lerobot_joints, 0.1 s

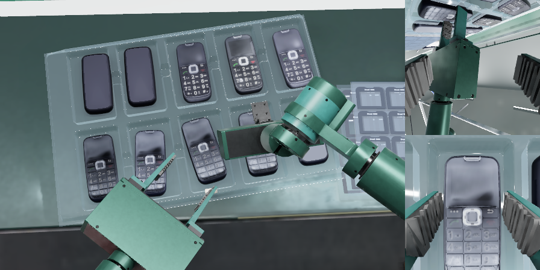R joints -66 92 55 -69 -5 72 44, 456 -101 29, 42 4 -91, 14 -99 2, 54. L joints 73 84 -8 -72 68 53 86, 343 19 129, 79 -55 -26, 60 77 20, 72. Camera 25 6 1051, 39 -1 -92, -3 -100 0
{"right_j1.pos": -65.6, "right_j2.pos": 92.1, "right_j3.pos": 54.5, "right_j4.pos": -69.3, "right_j5.pos": -4.8, "right_j6.pos": 71.8, "right_j7.pos": 43.7, "right_grip.pos": 68, "left_j1.pos": 72.6, "left_j2.pos": 84.2, "left_j3.pos": -7.6, "left_j4.pos": -71.6, "left_j5.pos": 67.9, "left_j6.pos": 52.9, "left_j7.pos": 86.1, "left_grip.pos": 91}

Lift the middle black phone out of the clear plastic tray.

{"right_j1.pos": -65.5, "right_j2.pos": 91.9, "right_j3.pos": 54.6, "right_j4.pos": -70.9, "right_j5.pos": -4.5, "right_j6.pos": 73.4, "right_j7.pos": 43.6, "right_grip.pos": 53, "left_j1.pos": 72.6, "left_j2.pos": 84.3, "left_j3.pos": -7.8, "left_j4.pos": -72.1, "left_j5.pos": 67.3, "left_j6.pos": 52.7, "left_j7.pos": 86.8, "left_grip.pos": 90}
